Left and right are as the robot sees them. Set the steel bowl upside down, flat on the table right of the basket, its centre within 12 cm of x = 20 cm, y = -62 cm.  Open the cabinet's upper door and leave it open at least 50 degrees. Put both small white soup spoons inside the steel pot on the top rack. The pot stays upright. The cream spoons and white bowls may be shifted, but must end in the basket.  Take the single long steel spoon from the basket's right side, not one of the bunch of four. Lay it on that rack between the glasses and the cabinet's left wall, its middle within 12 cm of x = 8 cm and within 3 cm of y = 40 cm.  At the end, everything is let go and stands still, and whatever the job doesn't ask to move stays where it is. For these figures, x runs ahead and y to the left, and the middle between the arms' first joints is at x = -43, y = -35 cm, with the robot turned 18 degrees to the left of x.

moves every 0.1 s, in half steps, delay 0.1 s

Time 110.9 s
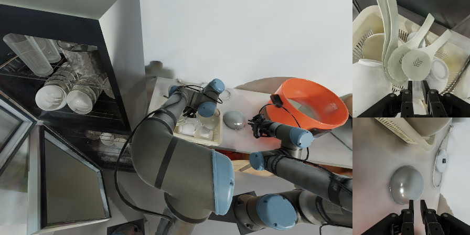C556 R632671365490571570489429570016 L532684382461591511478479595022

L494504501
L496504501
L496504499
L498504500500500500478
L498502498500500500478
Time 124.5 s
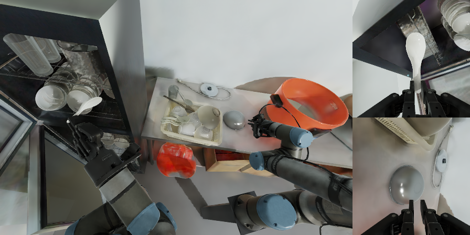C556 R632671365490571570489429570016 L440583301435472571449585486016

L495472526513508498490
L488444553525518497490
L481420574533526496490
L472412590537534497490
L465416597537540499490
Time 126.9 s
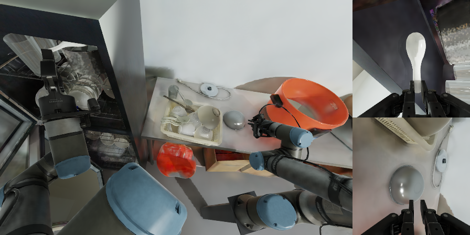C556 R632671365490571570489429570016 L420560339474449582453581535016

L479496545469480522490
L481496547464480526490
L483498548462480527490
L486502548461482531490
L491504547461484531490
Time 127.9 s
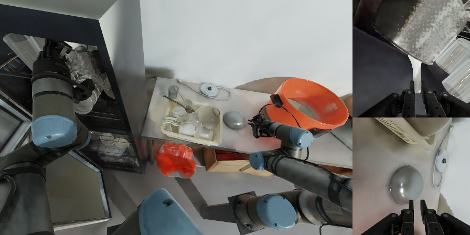C556 R632671365490571570489429570016 L414562359466486593419555479016

L508512524471500525490
L506512520476500520490
L506510513481502515490
L504508509490500508490
L502504502
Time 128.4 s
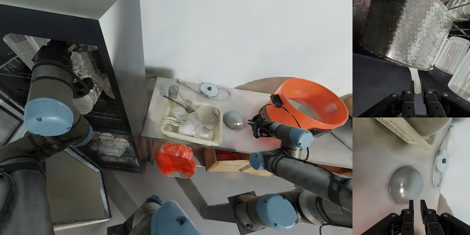C556 R632671365490571570489429570016 L415564364466498594412537469017

hold
hold
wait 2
L512492523506504501490
L540472567520514502490
L571458604532524504490
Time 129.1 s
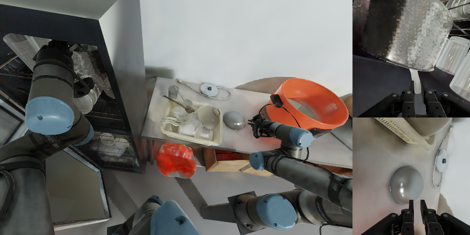C556 R632671365490571570489429570016 L417563366468497595411535471017

L571466595532524502490
L541484551518514502490
L513496515504504499490
L502506502
L502504500
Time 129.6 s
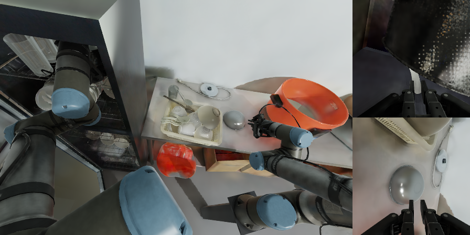C556 R632671365490571570489429570016 L426557380479481596408537487016

L502504500
hold
L502504498
hold
hold
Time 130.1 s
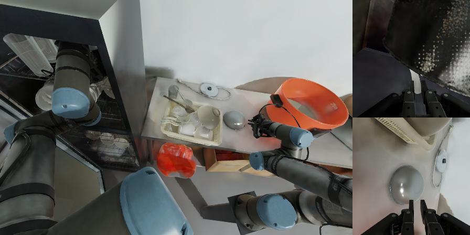C556 R632671365490571570489429570016 L426558380479482596408537487016

L500502500500500500514
L500502500500500500511
L500502500500500500511
L500502502500500500505
hold
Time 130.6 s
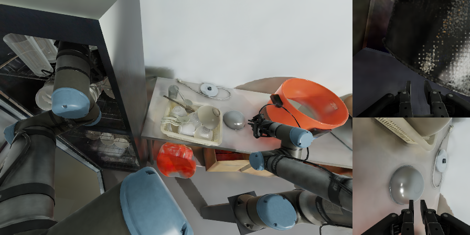C556 R632671365490571570489429570016 L427557380479482596408537487028

hold
hold
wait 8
L483508482494496499500
L451522439478486498500
L424542398466476495500
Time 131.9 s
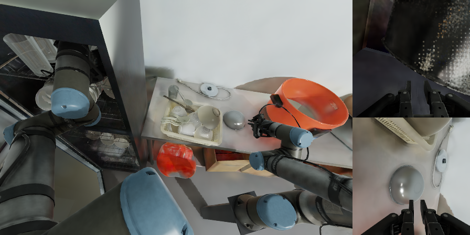C556 R632671365490571570489429570016 L425559378478484596408537485027

L438536400468476498500
L470520445484488499500
L493504484
hold
hold
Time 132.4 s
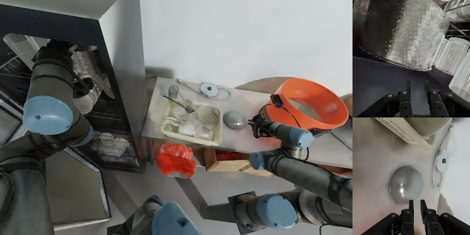C556 R632671365490571570489429570016 L416564364467500594411534469027

hold
L498500498500500498500
L492504498499500494500
L484508497495500485500
L476514497492500478500
L469516492490500469500
L465522489489500463500
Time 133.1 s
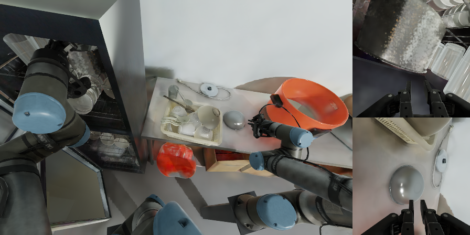C556 R632671365490571570489429570016 L413566364467505594414541468027

L462522484488498455500
L461524480490496449500
L463524472489494443500
L466526465490494439500
L471522460490492435500
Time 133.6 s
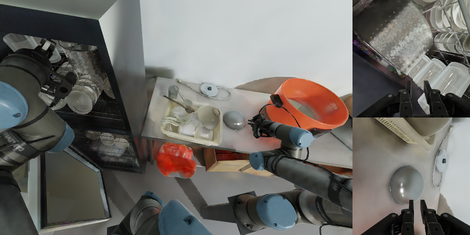C556 R632671365490571570489429570016 L404573360471525592435565462027

L476520455493490431500
L483514452494488427500
L490512449496486428500
L496506448498484428500
L502500447500482429500
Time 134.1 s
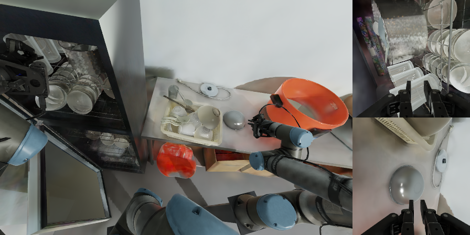C556 R632671365490571570489429570016 L399578349485545588487587453027

L506492450500480429500
L509488453501480433500
L510484457502482439500
L512484462505482444500
L512480468504484450500
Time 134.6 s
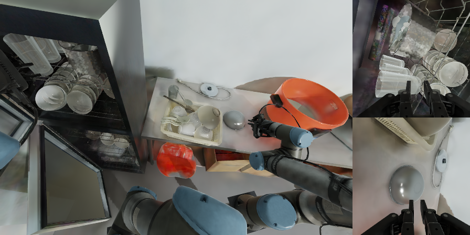C556 R632671365490571570489429570016 L401577338497549587540580455027

L512482472505484456500
L511482478503488464500
L507486483503490474500
L506490491501494484500
L503494496501498494500
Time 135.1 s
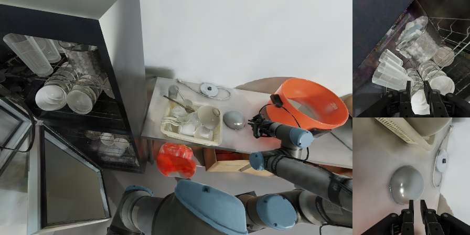C556 R632671365490571570489429570016 L403574333503547588565566462027

L502496498
hold
hold
hold
hold
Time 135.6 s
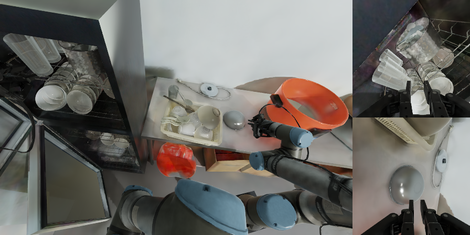C556 R632671365490571570489429570016 L403574333503547588567564463027

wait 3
R500500500500500500540 L500500500500500500540
R500500500500500500540 L500500500500500500540
R500500500500500500540 L500500500500500500540
R500500500500500500540 L500500500500500500540
R500500500500500500540 L500500500500500500536
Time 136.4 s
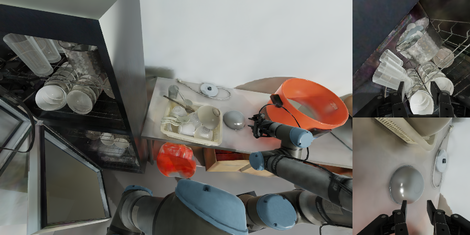C556 R632671365490571570489429570040 L403574333503547588567564463052

R500500500500500500536 L500500500500500500524
R500500500500500500524 L500500500500500500512
R500500500500500500512
hold
hold
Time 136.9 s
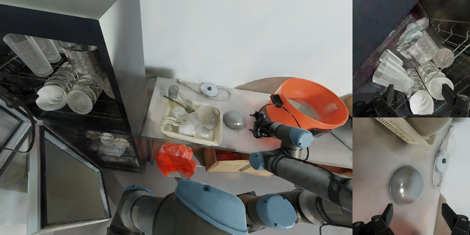C556 R632671365490571570489429570087 L403574333503547588567564463088

hold
hold
hold
hold
hold
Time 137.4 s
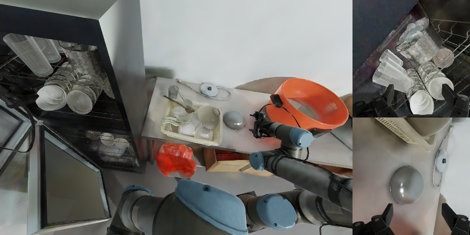C556 R632671365490571570489429570087 L403574333503547588567564463088

hold
hold
hold
hold
hold
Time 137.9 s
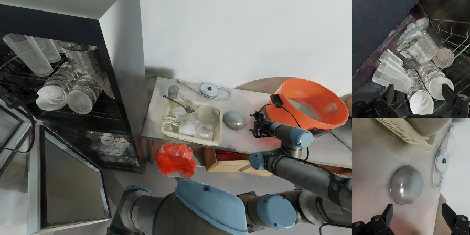C556 R632671365490571570489429570087 L403574333503547588567564463088

done
